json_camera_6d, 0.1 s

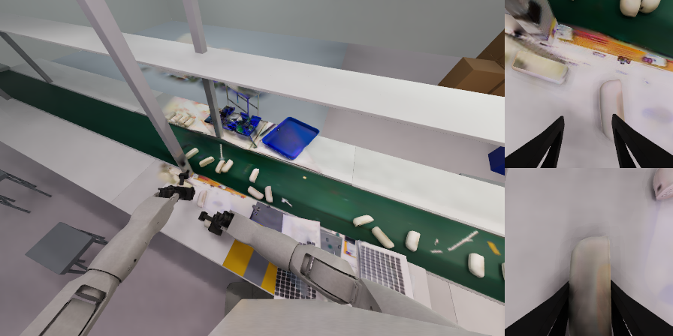R -214 317 876, -51 39 76, 28 -76 58, 39. L -358 138 910, 8 7 99, 99 8 -8, 54. Base. Camera 918, 0 -60 -80
{"right": {"position": [-0.214, 0.317, 0.876], "rotation": [-0.813, -0.511, -0.279, 0.281, -0.764, 0.580], "gripper": 0.039}, "left": {"position": [-0.358, 0.138, 0.910], "rotation": [0.088, -0.994, 0.067, 0.993, 0.082, -0.082], "gripper": 0.054}, "base": [0.000, 0.000, 0.000]}

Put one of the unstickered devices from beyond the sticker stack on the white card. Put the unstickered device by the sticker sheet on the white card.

{"right": {"position": [-0.219, 0.316, 0.875], "rotation": [-0.810, -0.509, -0.290, 0.277, -0.769, 0.577], "gripper": 0.055}, "left": {"position": [-0.368, 0.131, 0.908], "rotation": [0.086, -0.995, 0.057, 0.994, 0.082, -0.066], "gripper": 0.055}, "base": [0.000, 0.000, 0.000]}
